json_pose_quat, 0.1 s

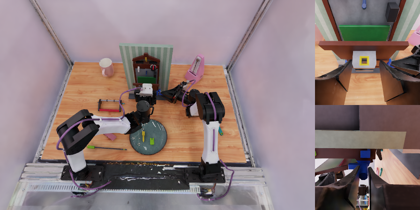R 445 -95 87, 49 87 1, 0 1 -100, 14. L 390 -1 189, 100 -2 -2, -2 -100 0, 54. Camera -120 -49 917, 50 -1 -86, 1 -100 2
{"right": {"position": [0.445, -0.095, 0.087], "rotation": [0.687, -0.681, 0.181, -0.177], "gripper": 0.014}, "left": {"position": [0.390, -0.001, 0.189], "rotation": [0.007, 0.715, -0.010, 0.699], "gripper": 0.054}}

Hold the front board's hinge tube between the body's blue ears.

{"right": {"position": [0.443, -0.087, 0.088], "rotation": [0.688, -0.682, 0.179, -0.174], "gripper": 0.000}, "left": {"position": [0.373, 0.002, 0.188], "rotation": [0.005, 0.714, -0.008, 0.700]}}
